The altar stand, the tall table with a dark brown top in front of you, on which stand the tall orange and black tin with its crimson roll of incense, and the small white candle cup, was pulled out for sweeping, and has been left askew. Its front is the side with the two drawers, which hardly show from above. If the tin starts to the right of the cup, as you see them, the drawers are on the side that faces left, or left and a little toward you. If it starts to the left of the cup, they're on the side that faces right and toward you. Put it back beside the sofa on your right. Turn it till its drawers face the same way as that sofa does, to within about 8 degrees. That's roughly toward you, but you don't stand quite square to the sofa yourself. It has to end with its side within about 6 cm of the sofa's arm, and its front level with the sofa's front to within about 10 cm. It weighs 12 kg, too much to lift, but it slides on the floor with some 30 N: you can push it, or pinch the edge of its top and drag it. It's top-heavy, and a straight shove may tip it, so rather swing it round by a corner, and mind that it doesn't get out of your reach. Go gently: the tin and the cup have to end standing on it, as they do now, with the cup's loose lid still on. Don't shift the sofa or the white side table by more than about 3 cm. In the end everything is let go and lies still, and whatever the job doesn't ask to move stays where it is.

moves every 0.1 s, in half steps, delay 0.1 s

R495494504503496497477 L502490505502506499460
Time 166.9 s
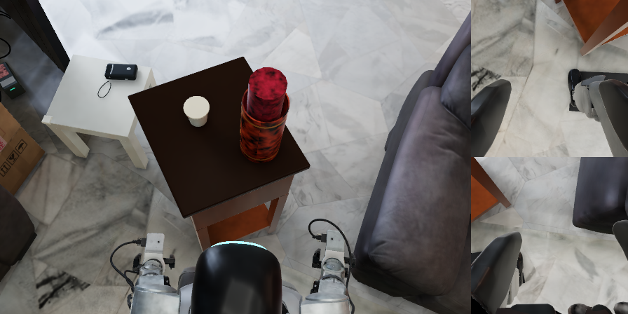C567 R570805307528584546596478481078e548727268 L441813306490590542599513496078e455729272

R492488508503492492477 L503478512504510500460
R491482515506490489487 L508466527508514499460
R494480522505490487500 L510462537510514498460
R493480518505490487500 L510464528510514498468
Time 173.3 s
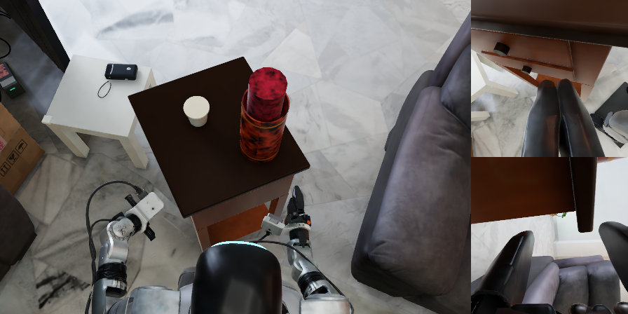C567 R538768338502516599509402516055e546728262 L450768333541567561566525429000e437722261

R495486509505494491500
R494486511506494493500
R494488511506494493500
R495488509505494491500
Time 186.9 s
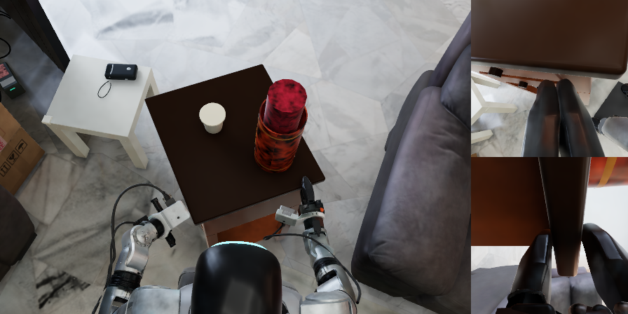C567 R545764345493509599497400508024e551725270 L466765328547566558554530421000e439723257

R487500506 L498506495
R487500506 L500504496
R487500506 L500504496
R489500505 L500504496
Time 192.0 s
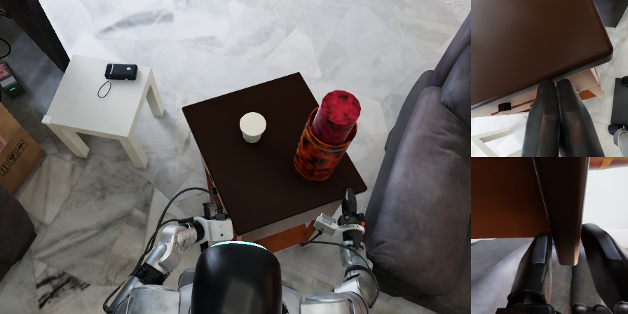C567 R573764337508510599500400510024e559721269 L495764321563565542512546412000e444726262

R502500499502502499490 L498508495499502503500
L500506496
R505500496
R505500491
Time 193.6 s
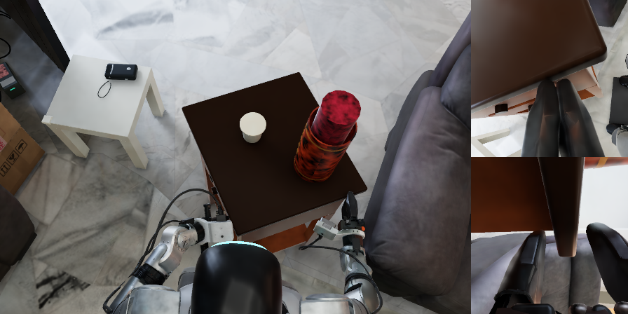C567 R573764334509509599500400510035e560722263 L496765320563566541510545411000e444726262

R505498487
R504498489
R504500489
R505500487
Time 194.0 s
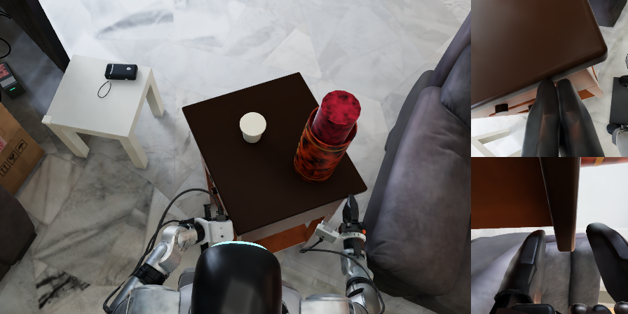C567 R573763332509509599500400509035e561722261 L496765320563566541510545411000e444726262

R505500487
R505500487
R505500487
R505498487
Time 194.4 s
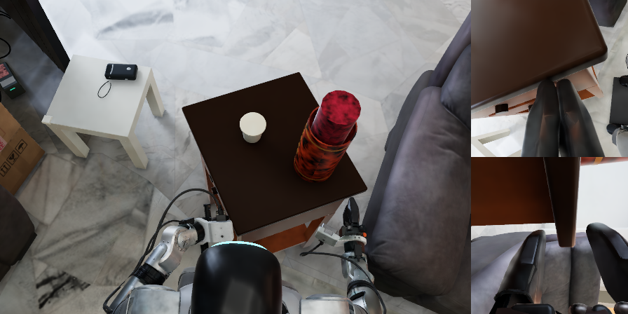C567 R573764330509510599500400510035e561722259 L496765320563566541510545411000e444726262

R503498488
R505498487
R506500489
R506498493
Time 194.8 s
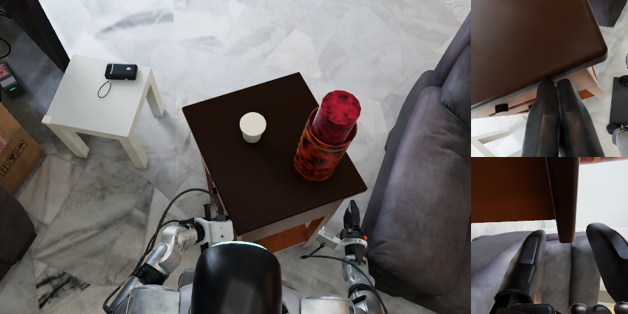C567 R574764328509510599500400510035e562722257 L496765320563566541510545411000e444726262

R503498497
R503498497
R505500496
R504500494
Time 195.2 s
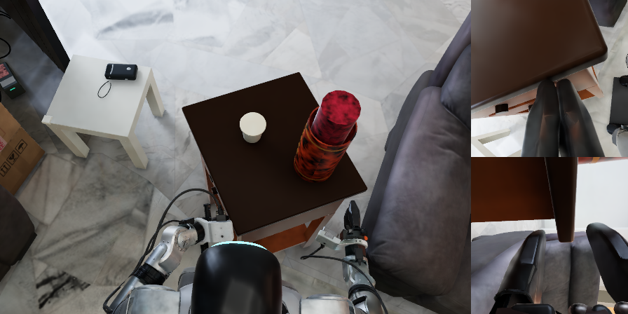C567 R574763328509510599500400510035e562721257 L496765320563566541510545412000e444726262

R505500496
hold
hold
hold
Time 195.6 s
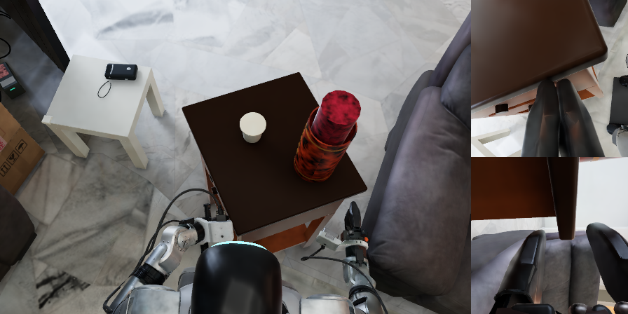C567 R574763327510510599499400510035e562721256 L496765320563566541510545412000e444726262

R501498488495502509465 L501502497499502503500
R500496476488504518465 L502504495
R498496475485506524480 L501506493499504503500
R495490478485506526500 L508500494
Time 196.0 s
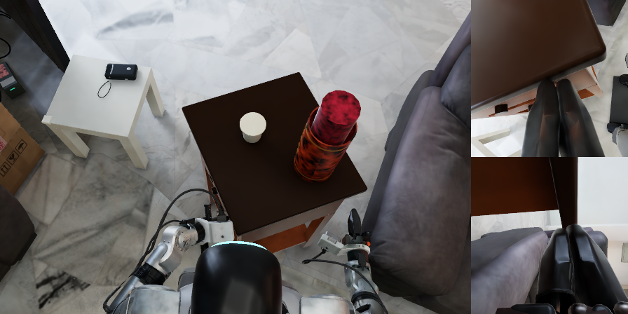C567 R575764324511515598506401514000e563720252 L496765320563567541509546411000e444726263

R495490478485506526500 L513496494499504498500
R495490478486506524500 L515492495500504496500
R495490478485506526500 L522486495501506493500
R496490476483506527500 L528482494502508490500
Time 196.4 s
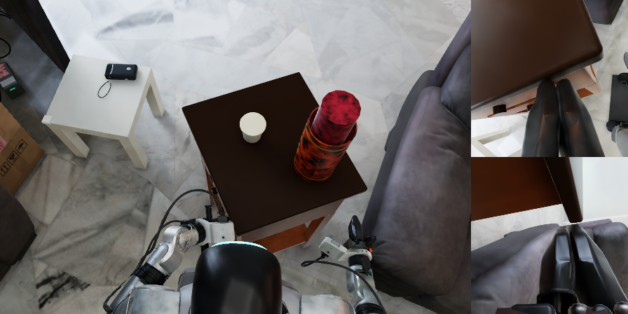C567 R574762319512526596521405523000e565717244 L496765320562567540508545411000e444726263

R496490476485506524500 L531480495504508489500
R494488476486506524500 L534476494505508487500
R493488475485506526500 L541472493506510484500
R492488477485506524500 L545468493506510484500
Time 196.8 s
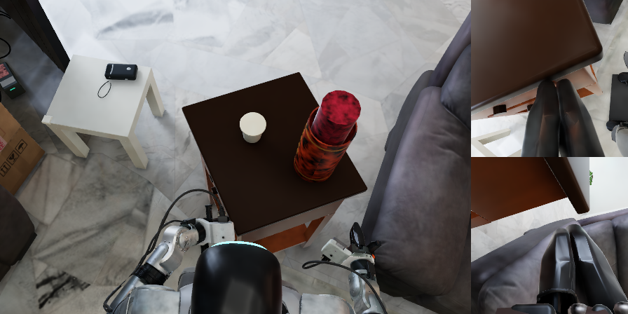C567 R574761314512537592535412531000e566714238 L496765320562568540507545411000e444726263

R492486477485506524500 L551466491508512483500
R491486475483506525500 L556464488508516483500
R491488475485506524500 L561464489510518483500
R489486476485506524500 L564464487510520483500
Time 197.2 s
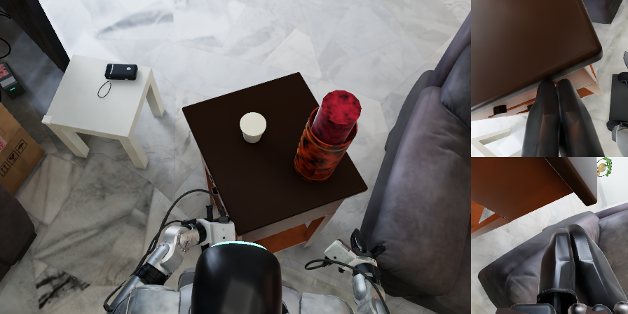C567 R573759310510546588547420537000e566710234 L496765320562568540507546411000e444726263

R489486474483508527500 L564464487511520484500
R489486476485506524500 L562464488511520484500
R488486477485506524500 L566464486513522485500
R487486475485506524500 L570464485514522487500
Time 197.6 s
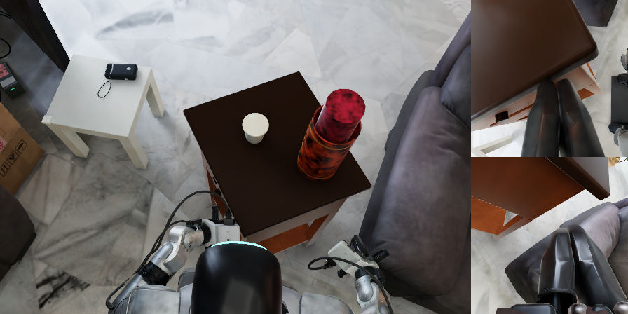C567 R571756305505556582562433542000e567706230 L500765318564567537501547412000e445726264

R487486475485506524500 L568466485514522487500
R487484475485506524500 L570464485513524485500
R487482475483506525500 L568466485514524487500
R485482476485506524500 L566466486514522487500
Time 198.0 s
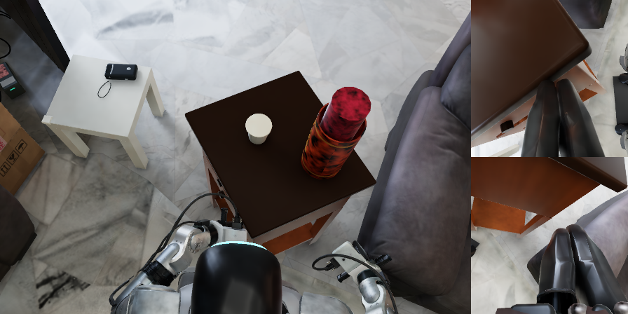C567 R569754301500564577572447545000e568702227 L505764316567567533493550414000e446727265

R490488487491504515500 L569466487514522487500
R495494493496500506500 L569466487514522487500
R498498496 L565468489514520487500
R498500496 L563466490514520487500
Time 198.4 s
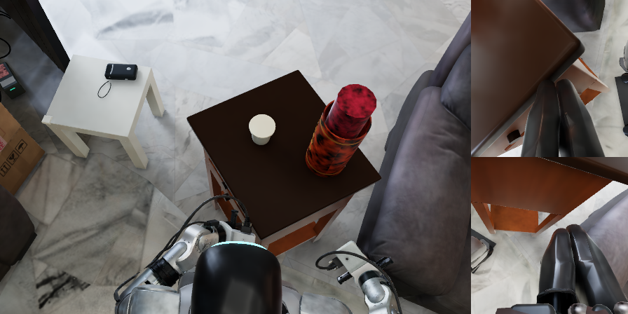C567 R568752299497568574577455545000e568700226 L511764315569566530485553417000e448728268

R498500495 L564468491514522487500
R498500495 L560468493512520488500
L562468492512518488500
L562468492512518488500
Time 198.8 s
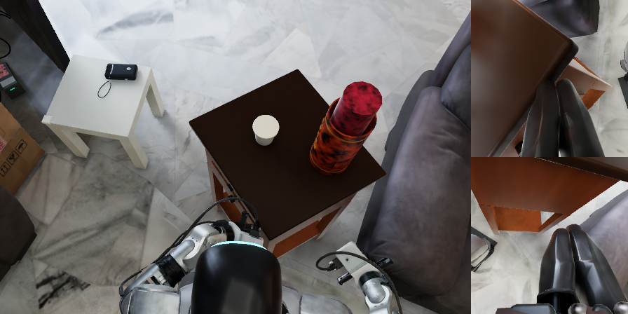C567 R568752298496568573577456546000e568700226 L516764313571566525476556420000e450728270

L558470494512518488500
L559470496514518487500
L560470497515518489500
L557470496512514488500
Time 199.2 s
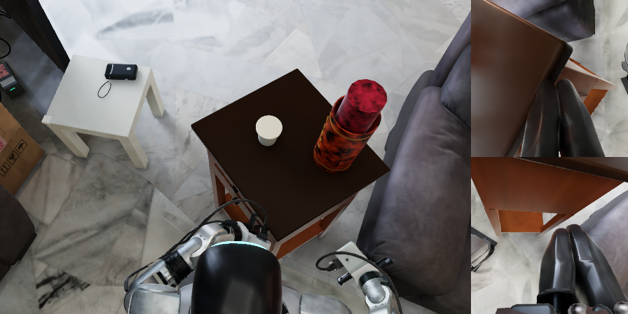C567 R568751298496568573577456546000e568700226 L521764312572566521469558425000e453728273

L557468496512514488500
L558468498512516488500
L556470499512516488500
L559470500512516488500
